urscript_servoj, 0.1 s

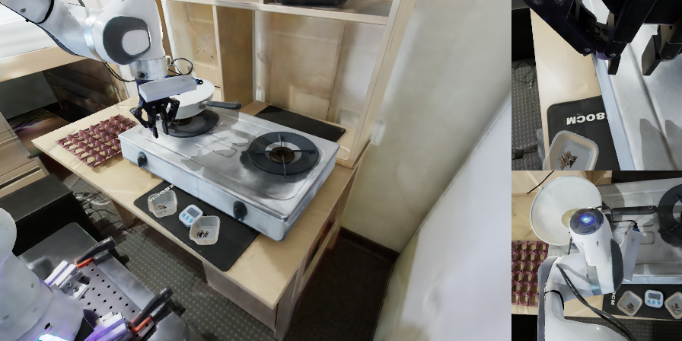R joints 27 -2 -11 -134 5 130 -66, 466 146 213, -6 5 -100, 97 -22 -7, 28. Camera 101 -466 624, 61 44 -65, 58 -81 -1
servoj([0.4686, -0.0400, -0.1935, -2.3373, 0.0826, 2.2604, -1.1452])
rq_move(173)

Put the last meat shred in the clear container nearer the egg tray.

servoj([0.4804, 0.1574, -0.1789, -1.9888, 0.1328, 2.0294, -1.0662])
rq_move(175)
